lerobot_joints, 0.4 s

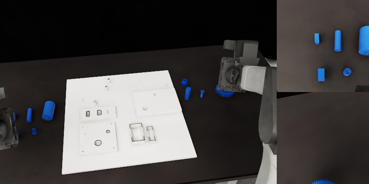R joints -16 109 71 -2 0 1, 477 -387 65, 74 -21 -64, -28 -96 -1, 30. L joints 6 84 47 -7 0 0, 365 287 68, 71 7 -70, 10 -100 0, 29. Camera -121 10 706, 69 -12 -71, -16 -99 0
{"right_j1.pos": -16.3, "right_j2.pos": 109.3, "right_j3.pos": 71.5, "right_j4.pos": -2.0, "right_j5.pos": -0.2, "right_j6.pos": 0.6, "right_grip.pos": 41, "left_j1.pos": 5.7, "left_j2.pos": 84.0, "left_j3.pos": 46.9, "left_j4.pos": -7.4, "left_j5.pos": 0.1, "left_j6.pos": 0.2, "left_grip.pos": 40}

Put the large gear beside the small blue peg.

{"right_j1.pos": -16.3, "right_j2.pos": 113.1, "right_j3.pos": 69.0, "right_j4.pos": 2.0, "right_j5.pos": -0.3, "right_j6.pos": -0.2, "right_grip.pos": 0, "left_j1.pos": 5.7, "left_j2.pos": 84.0, "left_j3.pos": 46.9, "left_j4.pos": -7.4, "left_j5.pos": 0.1, "left_j6.pos": 0.2, "left_grip.pos": 40}
